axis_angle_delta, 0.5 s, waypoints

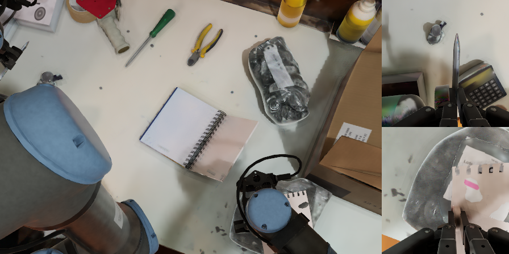R 276 -90 97, 10 -9 -99, 47 -87 13, 8. L 393 580 278, 0 0 -100, -10 -100 0, 4. Camera 70 14 1135, 35 13 -93, 35 -94 0

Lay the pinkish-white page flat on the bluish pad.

right position: 1.3 0.1 11.1; rotation: 0.65 0.68 -0.33 7.2; gripper: 0.0
left position: 0.0 0.0 0.0; rotation: -0.41 0.38 -0.83 0.1; gripper: 0.0
